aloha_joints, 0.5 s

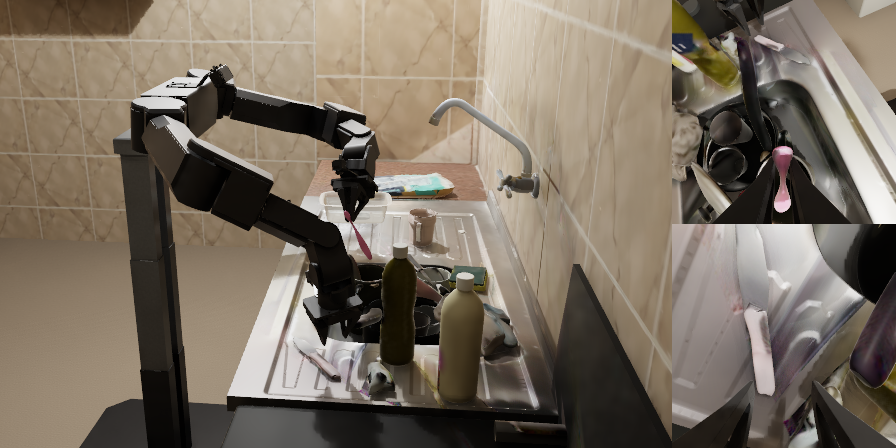R joints -85 61 115 -72 26 49 -40, 414 -467 72, 1 23 -97, 86 49 12, 44. L joints 74 -14 -82 80 58 -43 -36, 422 -125 204, -7 -70 -71, -92 31 -22, 11. Camera 536 -1773 789, -8 94 -34, 100 9 0
[1.295, -0.250, -1.429, 1.394, 1.014, -0.744, -0.633, 0.11, -1.488, 1.072, 2.005, -1.256, 0.454, 0.856, -0.706, 0.44]

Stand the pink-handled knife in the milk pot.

[1.284, -0.196, -1.430, 1.370, 0.994, -0.727, -0.622, 0.00, -1.381, 1.034, 1.974, -1.158, 0.551, 0.773, -0.783, 0.44]
